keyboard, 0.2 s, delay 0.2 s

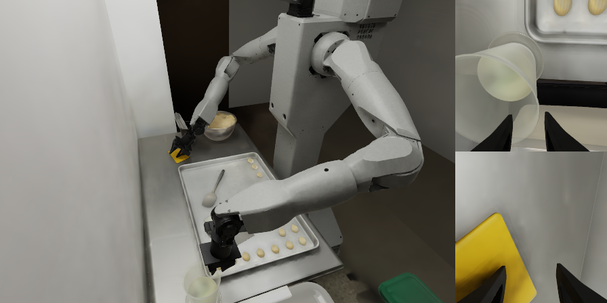R -300 854 1185, -66 73 -16, -71 -68 -19, 45. L -31 721 422, -12 99 -4, 94 12 31, 29. Camera 883, 0 58 82, 100 0 0

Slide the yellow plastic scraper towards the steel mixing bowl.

R> d28 s1 L> a2 f12 x1
